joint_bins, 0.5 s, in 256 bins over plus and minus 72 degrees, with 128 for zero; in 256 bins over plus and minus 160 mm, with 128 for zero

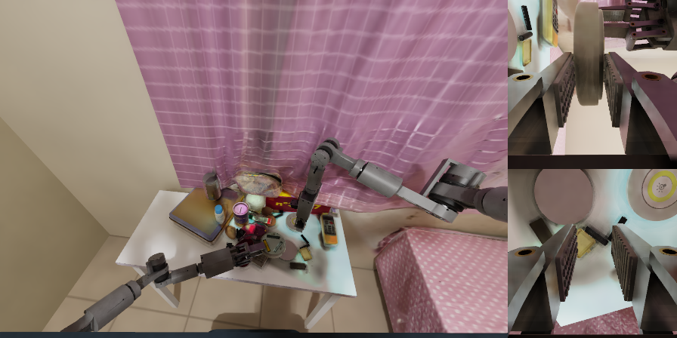R joints -46 80 55 -82 45 98 -8, 477 -177 147, -1 0 -100, 87 -49 -1, 25. L joints 73 111 -80 -50 -117 49 37, 392 -22 131, 32 -95 0, 1 0 100, 21. Torso joints 206. Base. Camera 58 0 825, 73 0 -68, 0 -100 0

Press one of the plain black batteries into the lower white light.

114 132 140 144 113 114 151 77 128 128 128 128 128 128 128 0 128 128 128 128
